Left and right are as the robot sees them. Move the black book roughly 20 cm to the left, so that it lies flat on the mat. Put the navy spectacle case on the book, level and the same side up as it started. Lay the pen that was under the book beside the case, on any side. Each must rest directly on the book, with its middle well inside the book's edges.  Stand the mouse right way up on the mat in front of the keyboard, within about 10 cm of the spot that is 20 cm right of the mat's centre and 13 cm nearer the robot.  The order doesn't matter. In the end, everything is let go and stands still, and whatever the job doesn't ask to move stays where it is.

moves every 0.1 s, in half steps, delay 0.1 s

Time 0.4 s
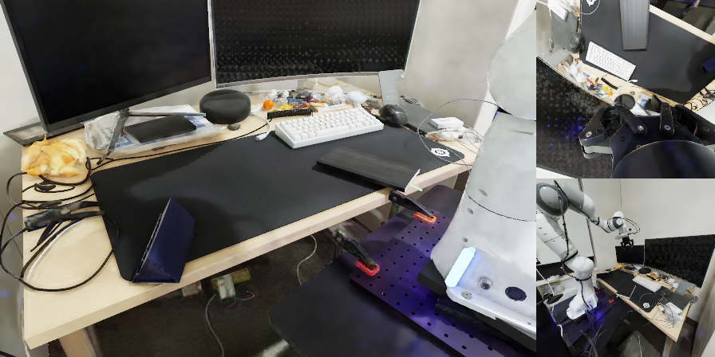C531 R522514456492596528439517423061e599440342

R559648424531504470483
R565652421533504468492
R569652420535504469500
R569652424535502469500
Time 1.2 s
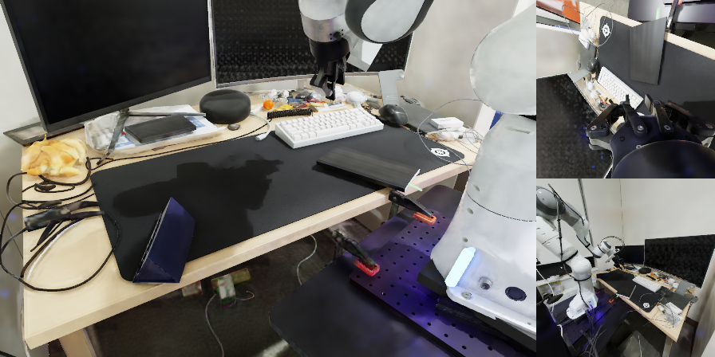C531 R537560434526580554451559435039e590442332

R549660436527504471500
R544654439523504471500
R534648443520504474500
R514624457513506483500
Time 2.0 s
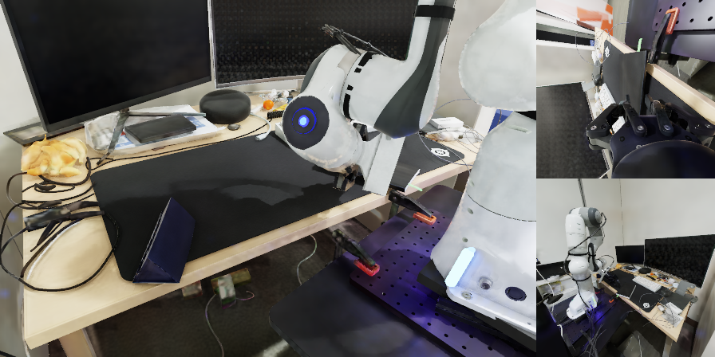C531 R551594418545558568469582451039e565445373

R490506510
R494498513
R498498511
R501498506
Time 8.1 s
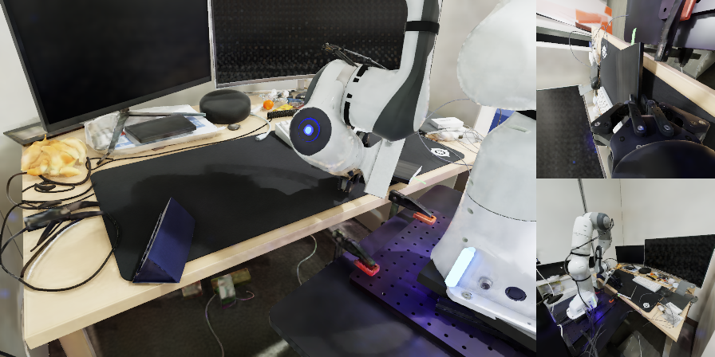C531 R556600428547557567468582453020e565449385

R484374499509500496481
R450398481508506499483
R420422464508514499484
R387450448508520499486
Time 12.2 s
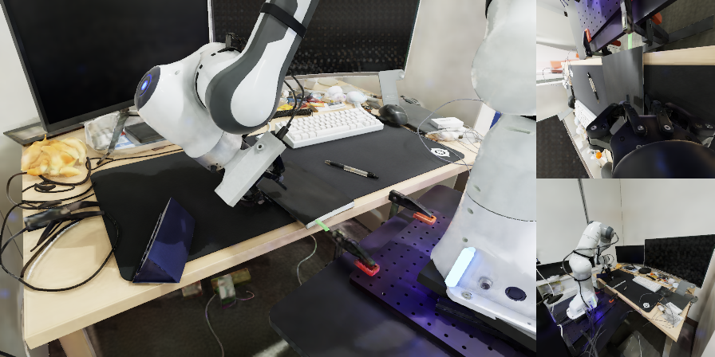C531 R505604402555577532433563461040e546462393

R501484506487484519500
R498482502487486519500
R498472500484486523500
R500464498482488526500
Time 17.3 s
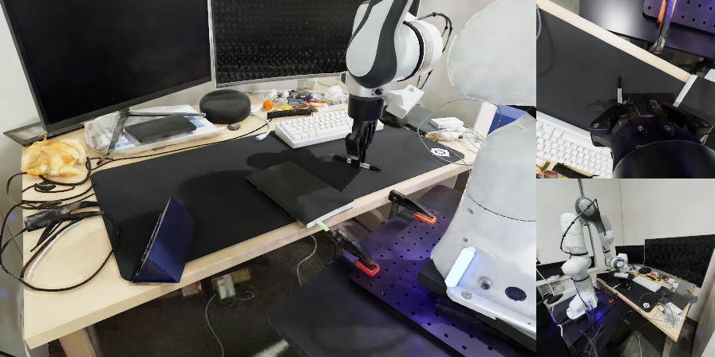C531 R555603434503600499444501417027e580443377

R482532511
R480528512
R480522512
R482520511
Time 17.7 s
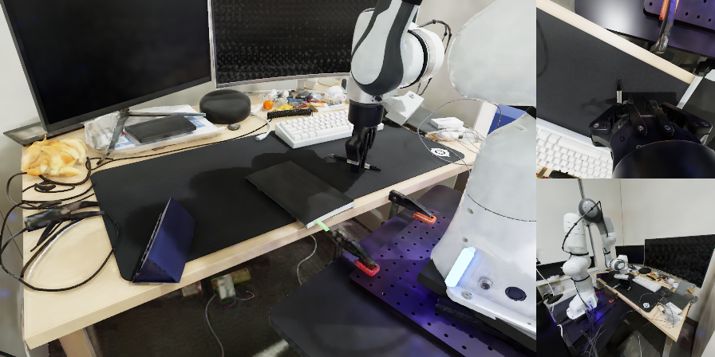C531 R555606433502600499443500418027e581444381

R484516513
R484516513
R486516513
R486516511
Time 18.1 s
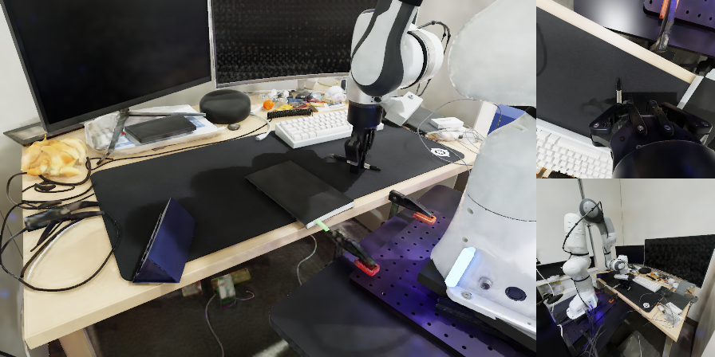C531 R554606434502600499443500418027e580445383

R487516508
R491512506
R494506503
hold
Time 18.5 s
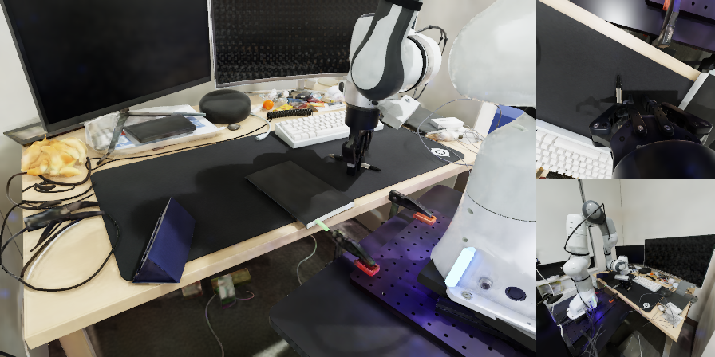C531 R553608435501600499443500418027e580446385

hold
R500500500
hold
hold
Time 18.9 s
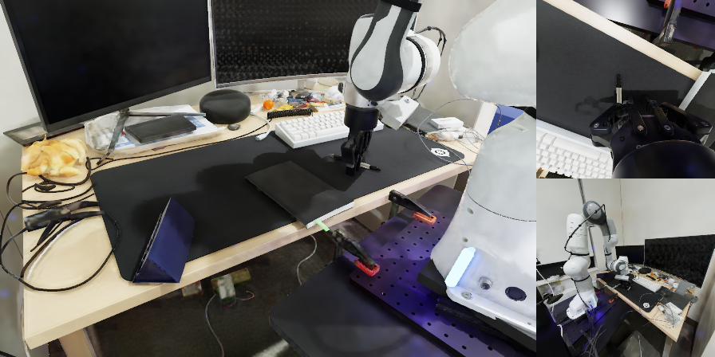C531 R552608435500600499443500417027e580446386

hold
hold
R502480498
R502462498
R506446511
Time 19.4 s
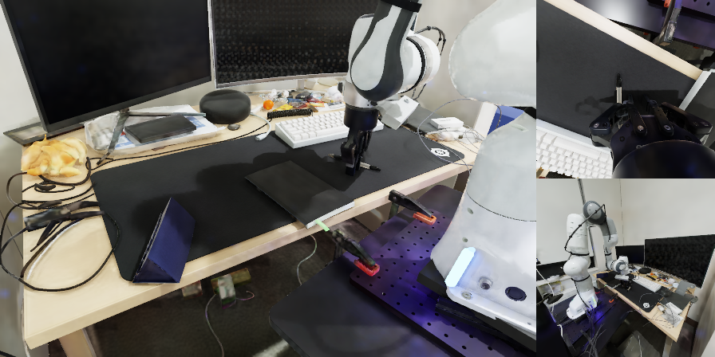C531 R551608435500600499443499418027e580446385

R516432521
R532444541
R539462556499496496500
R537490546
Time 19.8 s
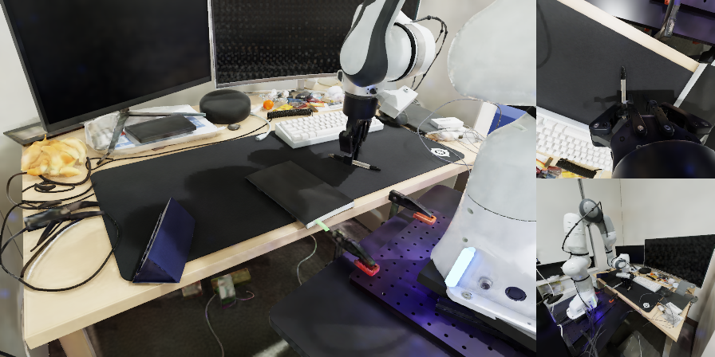C531 R552601442499600501442500418027e580445382

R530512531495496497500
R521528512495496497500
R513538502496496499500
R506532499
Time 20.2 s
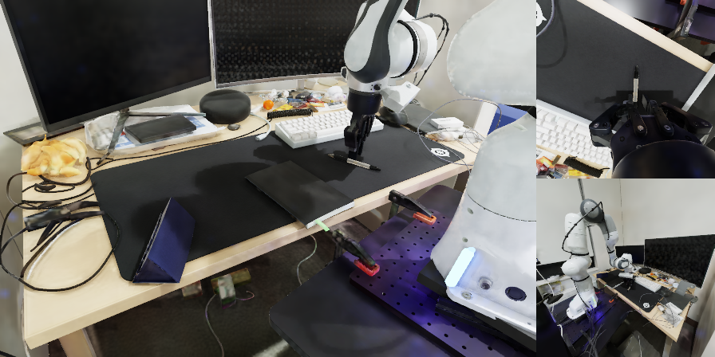C531 R555603445500600501443501418027e582446384

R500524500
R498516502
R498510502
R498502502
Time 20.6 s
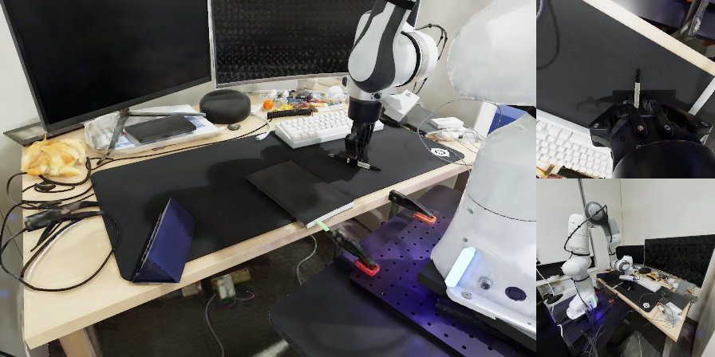C531 R556608445500600500444499417027e583448389

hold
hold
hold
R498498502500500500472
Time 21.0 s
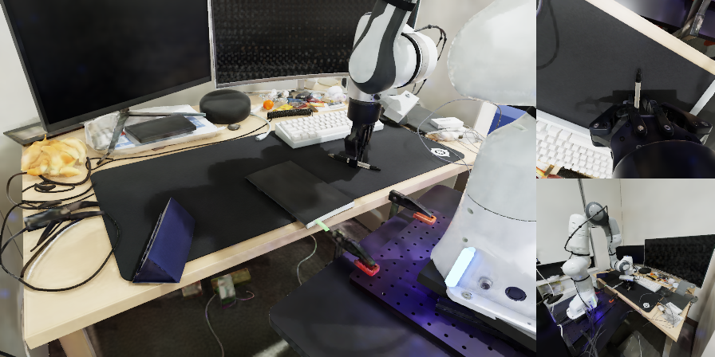C531 R556608445500600500444500417027e582448390

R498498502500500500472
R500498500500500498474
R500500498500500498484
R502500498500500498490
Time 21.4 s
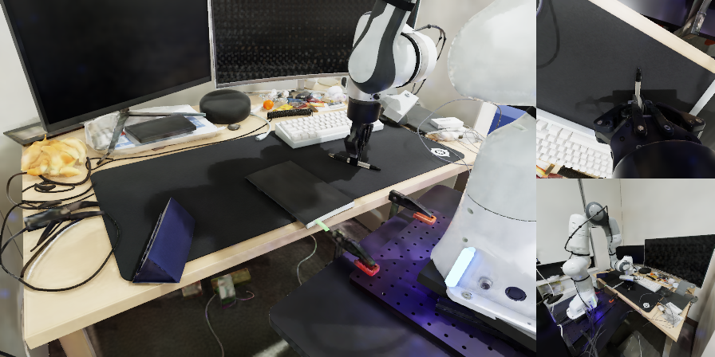C531 R556608446500600500444500417009e582448390

R502500498498500500490
R502500498498500500490
hold
hold
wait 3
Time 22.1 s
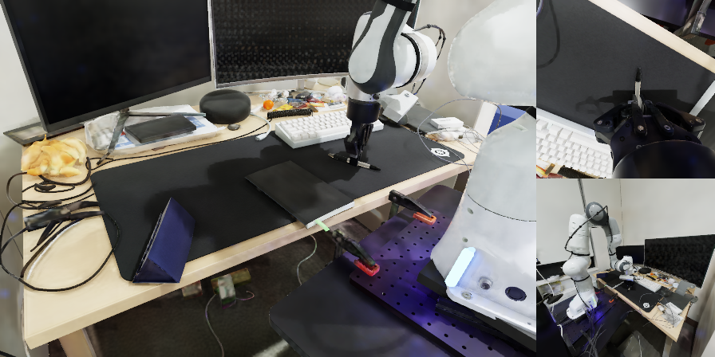C531 R556608446500600500444500417009e582448390

hold
R502478498
R502458498
R492432489500500498490
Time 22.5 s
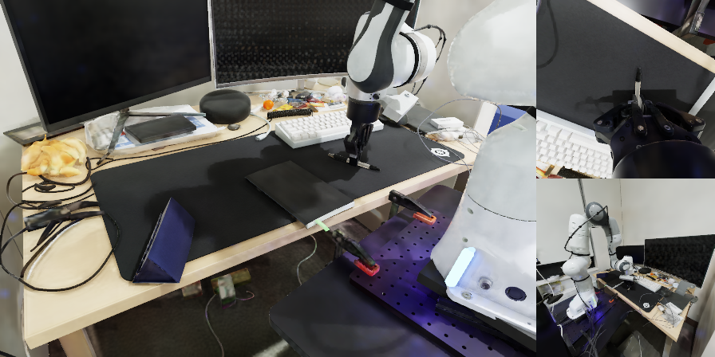C531 R555607445499600498443498418009e582447388

R487410482503504495490
R459418453505512495490
R437436422505522493490
R415458392505530493490
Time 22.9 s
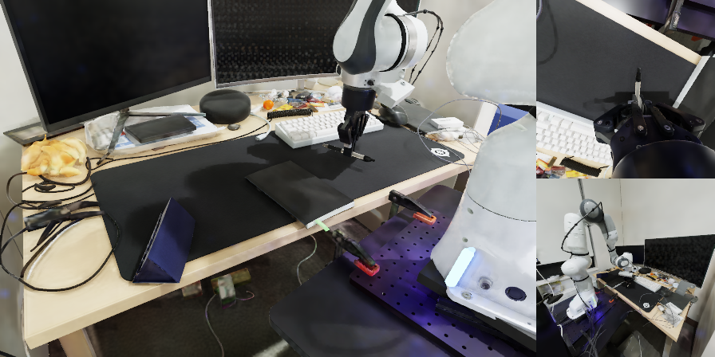C531 R549600443498600497440496420009e580444381

R400474376505536493490
R403480380505538493490
R411482392507536495490
R434494419507532495490
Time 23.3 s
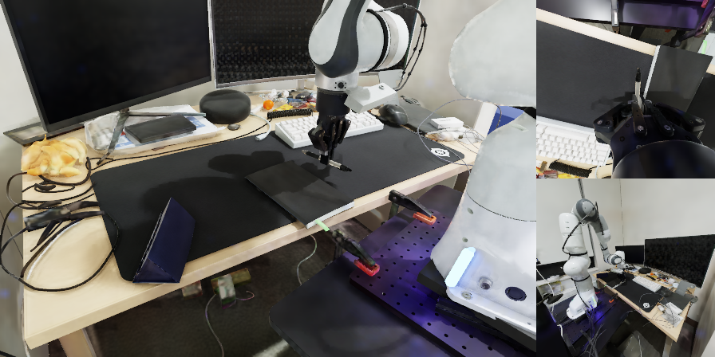C531 R532597426499600496429497430009e575442371

R454506439508526497490
R480520467508518497490
R494532487508512499490
R497532496506508501490
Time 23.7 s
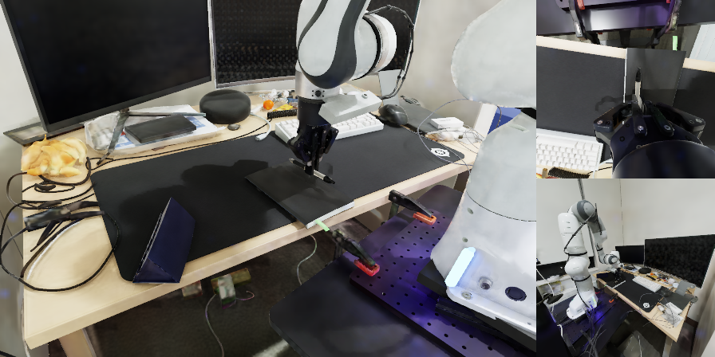C531 R524598416501600498422500438009e572442369

R500530500503506504490
R500524502503504504490
R497518505
R495510507505502503490
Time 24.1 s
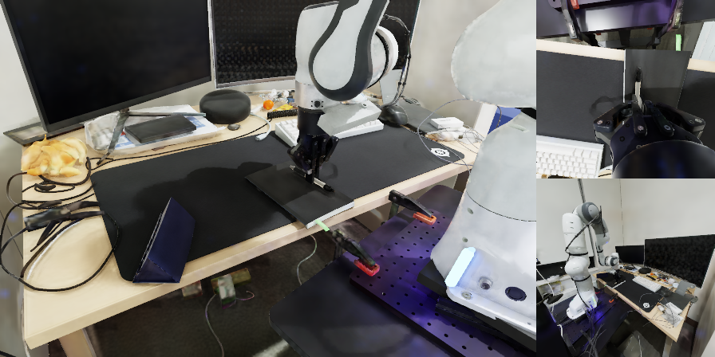C531 R525603415502600498421500439009e572443375

R491504506505502503490
R489500506
R491498506
R491498506
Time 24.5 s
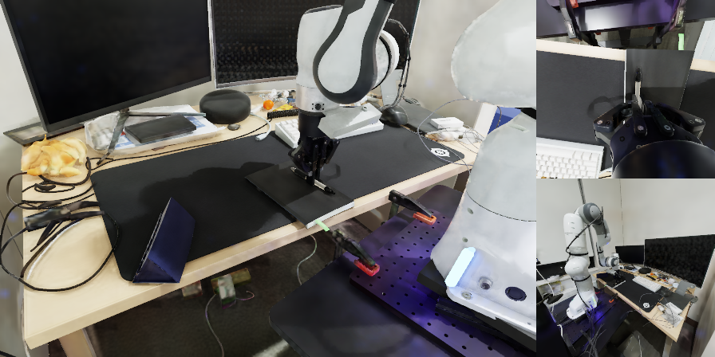C531 R525604416502600498421500439009e572444377

R491498506
R492500503
R496500501
hold
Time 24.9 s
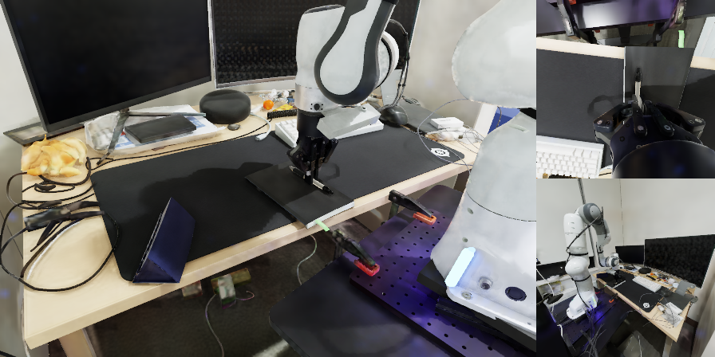C531 R524603416501600500420501440009e572444377

hold
hold
hold
R502500500500500500540
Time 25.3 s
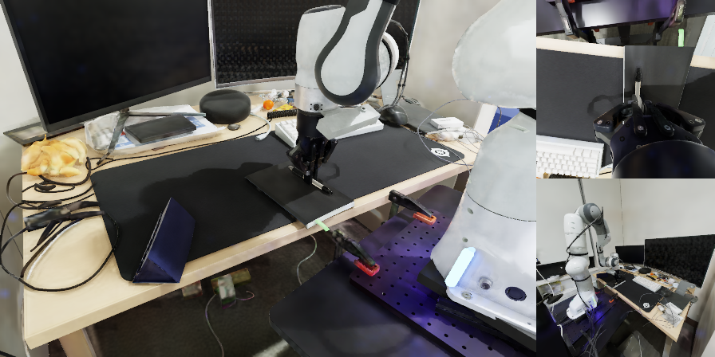C531 R524603416501600500420501440009e572444377

R502500500500500500540
R502500500500500500540
R502500500500500500540
R502500500500500500540
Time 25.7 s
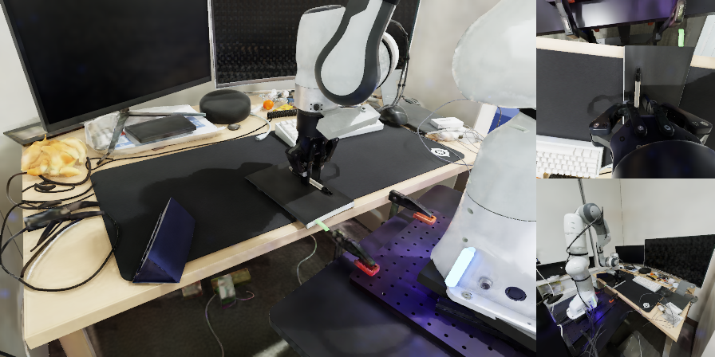C531 R524603416501600500420501440036e572444377

R502500500500500500540
R502500500500500500540
R502500500500500500533
R502500500500500500524
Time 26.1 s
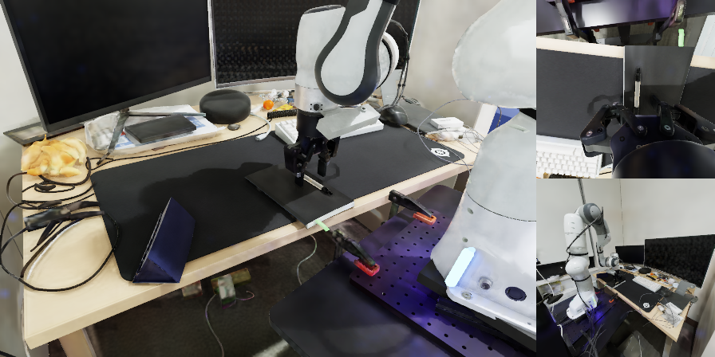C531 R524603416501600500420501440072e572444377

R502500500500500500515
R502500500500500500507
hold
hold
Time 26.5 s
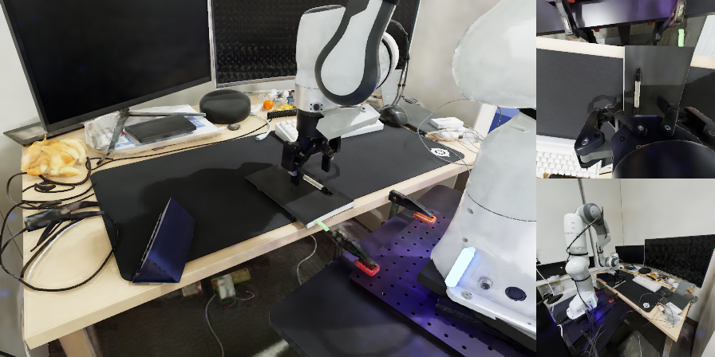C531 R524604416501600500420500440087e572444377

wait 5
R500478500
R500458500
R486426488500502500500
R478402478501502496500
R446408447503510493500
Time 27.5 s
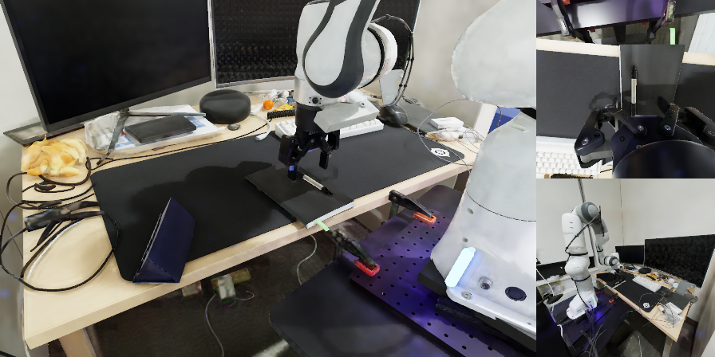C531 R522600416498600498418497442087e572443371

R415422422505520493500
R384448397503528495500
R367468384499534496500
R360480381497538496500
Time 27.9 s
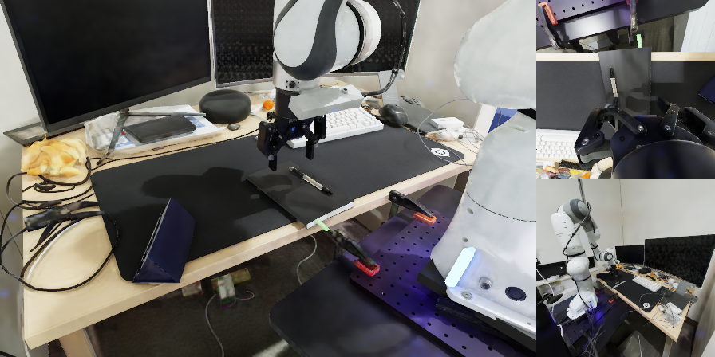C531 R510590406499600501413500451087e570440355

R356486382495538497500
R350492383493538497500
R346496380489540498500
R344498378487540498500
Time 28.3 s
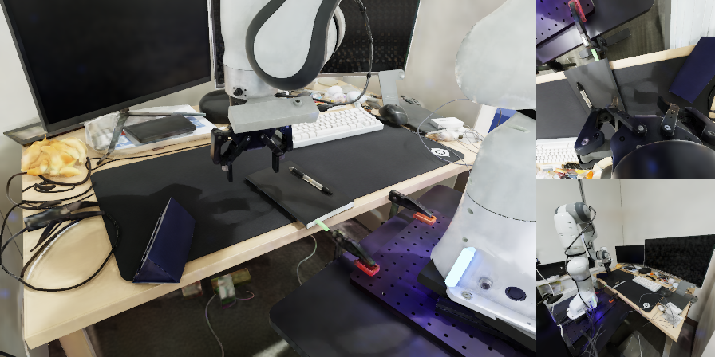C531 R490588390499600505406501467087e567441357

R343500376487540498500
R353502387489538496500
R365506397491536494500
R394506422493528493500
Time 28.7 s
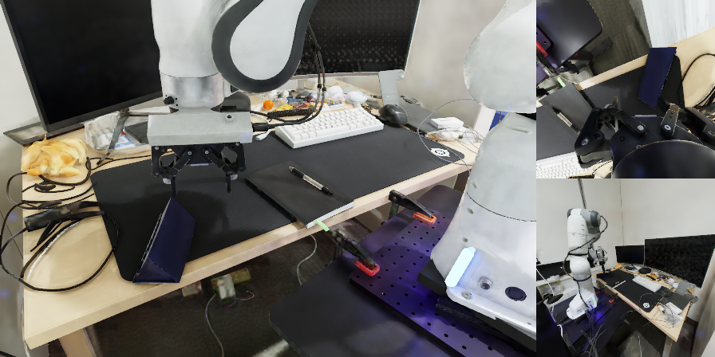C531 R469587373497600502401497485087e560446370

R421508443495522493500
R451506468497514492500
R473504487499508492500
R485502495501504492500
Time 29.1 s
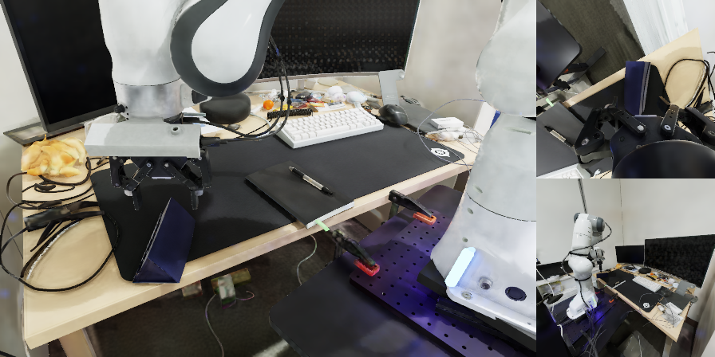C531 R458588365497600499400497496087e552450376

R491500498501502494500
R493498495501502494500
R495498493501502494500
R495498493
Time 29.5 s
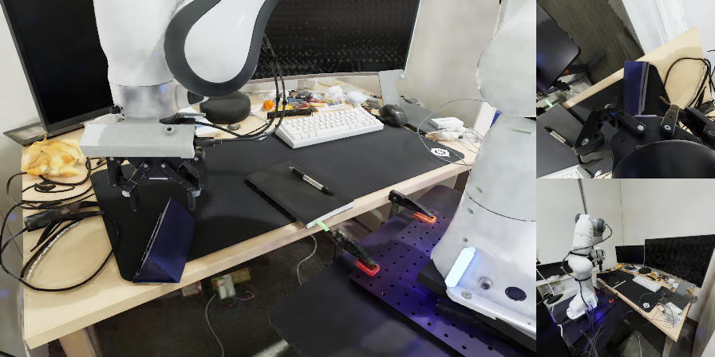C531 R457588365499600499400499497087e551451377

R495498495
hold
hold
hold
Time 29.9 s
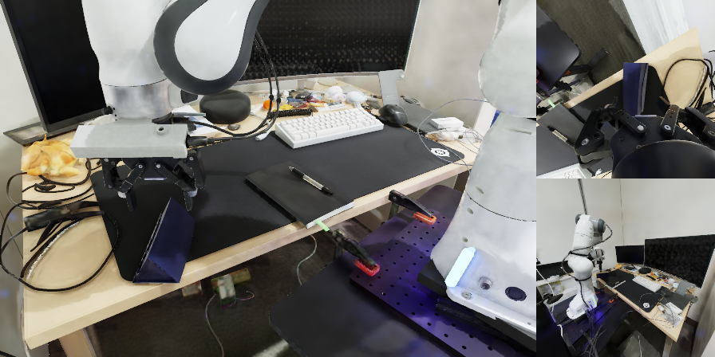C531 R457588364500600499400500497087e550452377

hold
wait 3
R498520502501500494500
R496542503502500487500
R492566503502502487500
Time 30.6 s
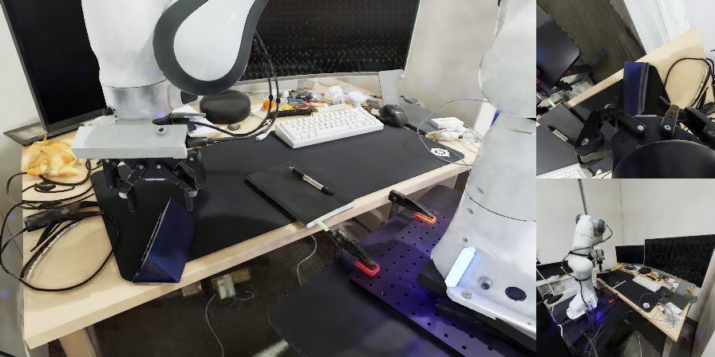C531 R457589365502600500400502497087e549453377

R488582500500502488500
R489586498499502492500
R491582496497502494500
R489568496
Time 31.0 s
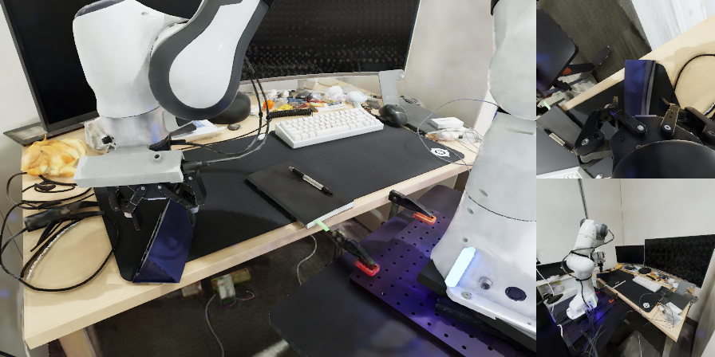C531 R457601366509600501400509498087e541459381

R487554496
R485540495
R485528495
R487518494499500506500
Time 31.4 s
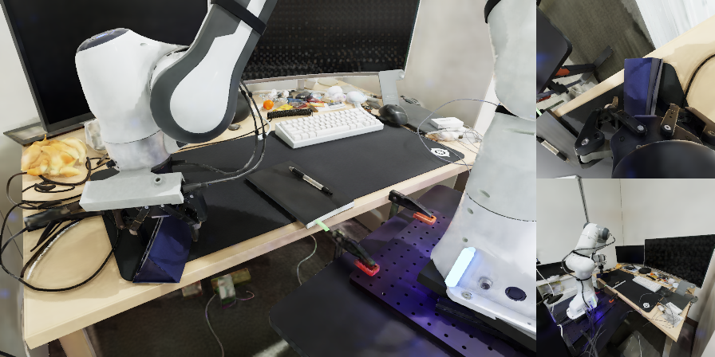C531 R458608366511599501401511498087e537464383

R487508494499500506500
R487504494499500506500
R489502494497500507500
R489502494497500507500
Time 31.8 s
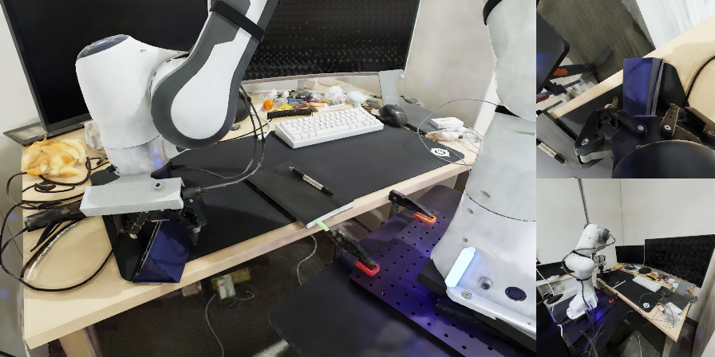C531 R457609366511599501401511498087e536465384

R489502494497500507500
R493502495
R497502496
hold
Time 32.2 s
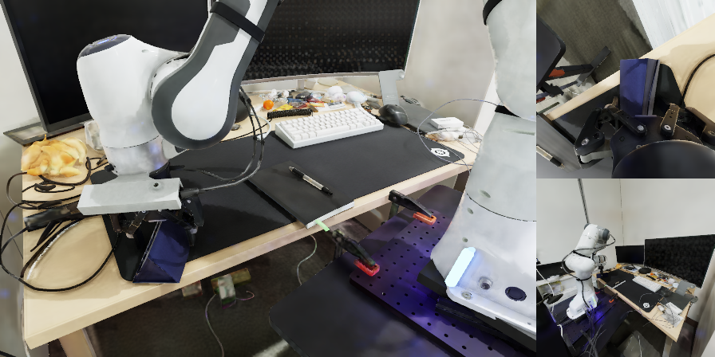C531 R456609365508600500400508498087e535465384

R504500499
R504500499
R506500499
R506500499
R504498501
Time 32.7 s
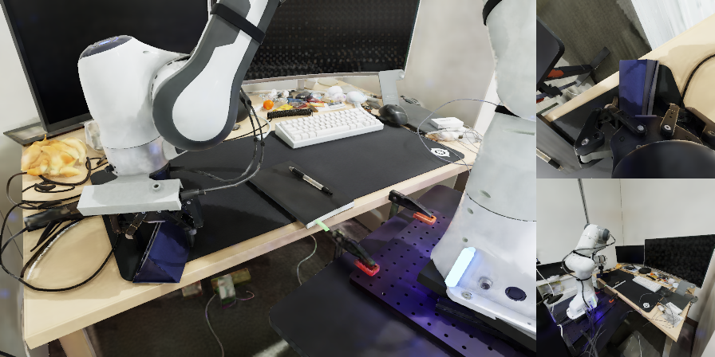C531 R455609365508600499400508498087e535465384

hold
R500496502
R500496502
R500496502
R500496502
R500496502
R500496502
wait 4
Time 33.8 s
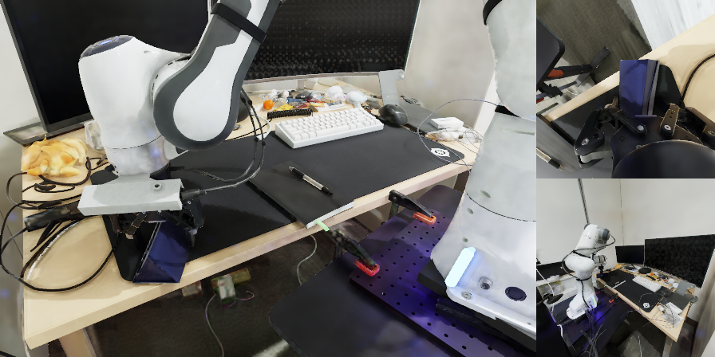C531 R455609365508600500400508498087e536465384

hold
hold
R502500500500500498460
R502500500500500498460
R502500500500500498460
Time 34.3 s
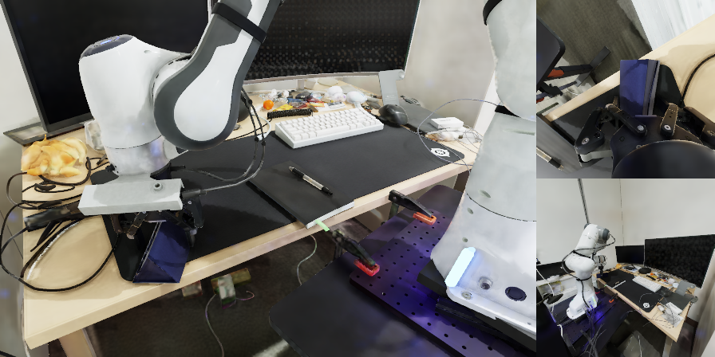C531 R456609365508600500400508498080e536465384

R502500500500500498460
R504504499500500498460
R504502499500500498460
R504502499500500498460
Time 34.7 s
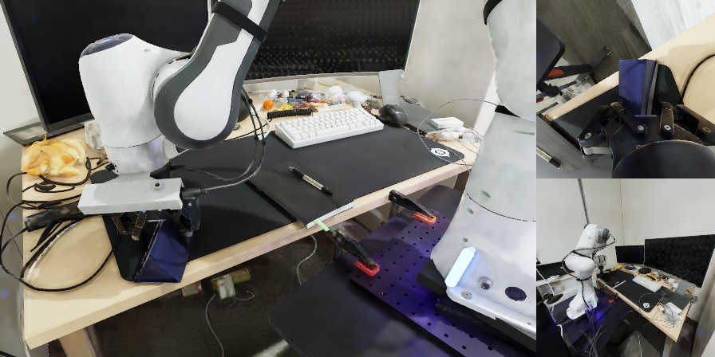C531 R456609365507600500400507498070e536465384

R504502499
R504502499
R504502499
R504502499
R504502499
R504502499
R504482499
R504462499
R511432506
R515404516500494502490
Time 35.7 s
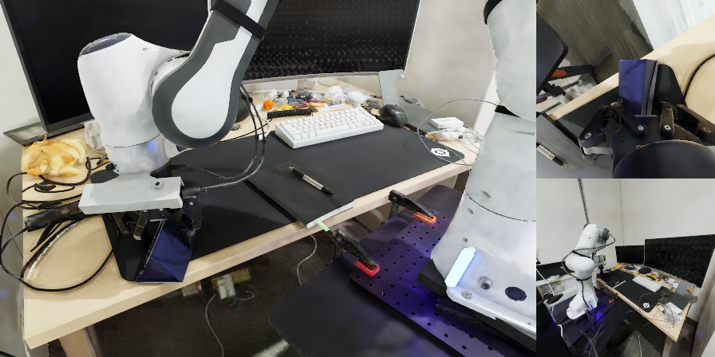C531 R457608365509600500400509499070e537463383

R547410544501482504490
R580428571503470506490
R615454595503462504490
R635472605501456506490
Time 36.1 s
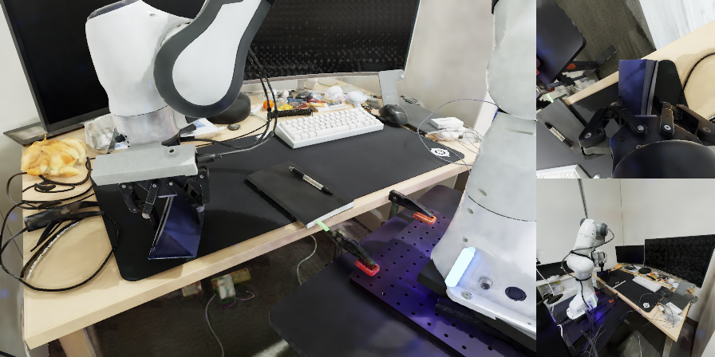C531 R463598371511599500401511490070e545456381

R639480607499454508490
R639482607502452510490
R638482607502452510490
R634480608504452511490
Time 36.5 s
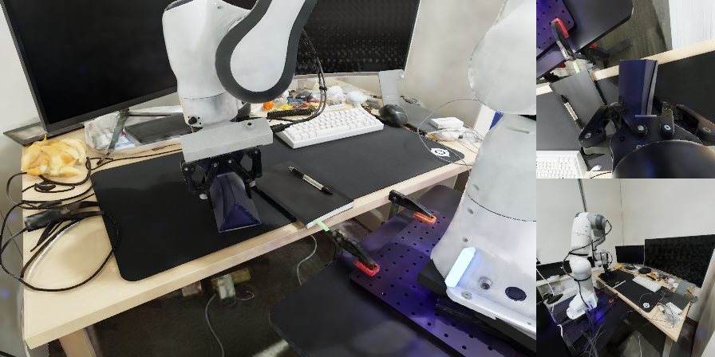C531 R488597388512599499407511466070e559448376

R622478602506454511490
R611478598508456511490
R586490580510462510490
R563504568510468510490
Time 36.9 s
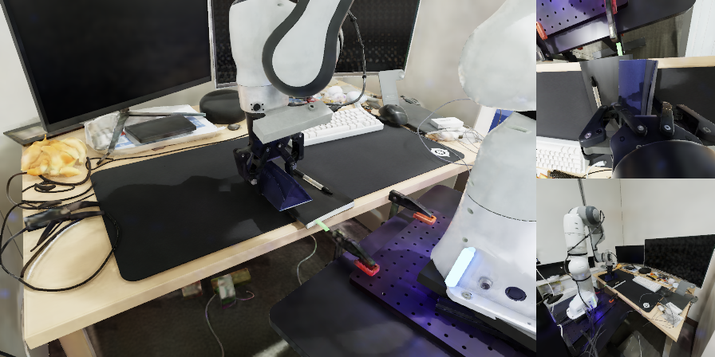C531 R506597400511599500414509450070e567443371

R531518545508480509490
R508530531506486509490
R487528519504490509490
R476526511502496510490
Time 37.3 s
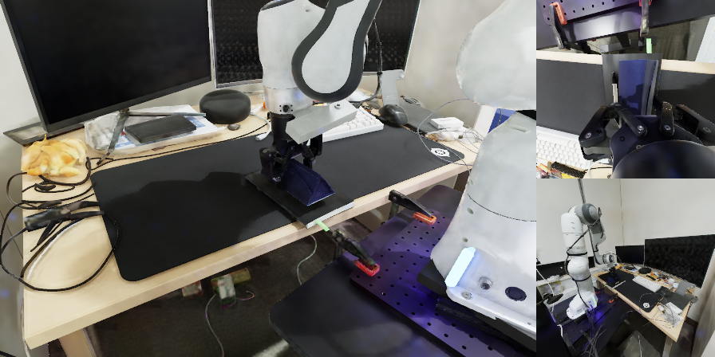C531 R515600406511599504420511442070e569443370

R470522505500498510490
R465516508502498510490
R463508509502498512490
R461504509502498512490
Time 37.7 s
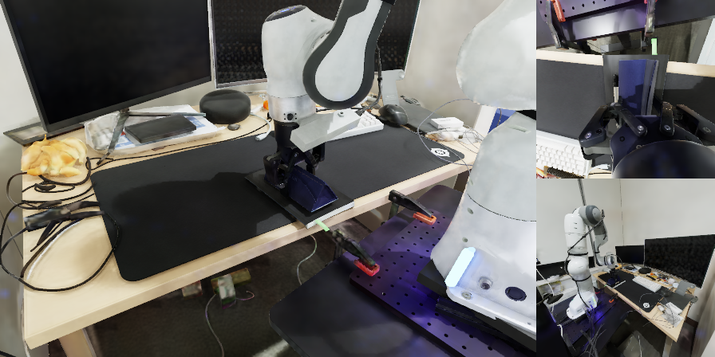C531 R516603406511599504420511441070e568444375

R461500509502498512490
R461498511502498510490
R461498511502500510490
R461498511502500510490
